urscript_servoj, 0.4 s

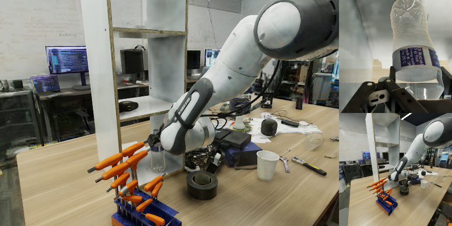R joints 1 42 0 -108 3 194 -3, 788 8 157, 69 0 -72, -1 100 -1, 63. Camera 90 445 543, 78 -56 -29, -59 -81 0
servoj([0.0115, 0.7341, 0.0077, -1.8768, 0.0518, 3.3880, -0.0575])
rq_move(73)

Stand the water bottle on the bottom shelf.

servoj([0.0086, 0.7341, 0.0077, -1.8762, 0.0480, 3.3871, -0.0491])
rq_move(187)
